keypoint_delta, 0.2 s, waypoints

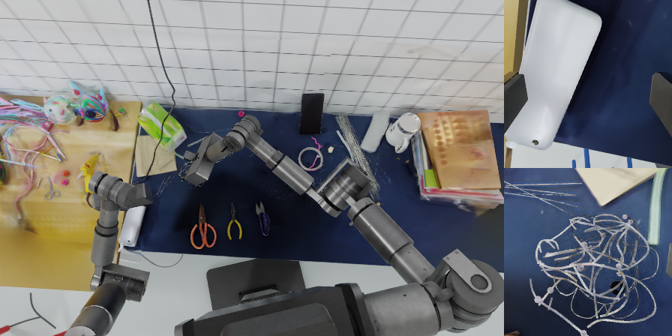R -210 1193 375, -54 84 1, 31 18 93, 79. L -378 1185 241, 0 100 0, 98 0 21, 61. Camera 1287, 0 95 30, 100 0 0

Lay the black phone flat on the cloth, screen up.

R503487501498500496502501504 L500500500496500499505500501
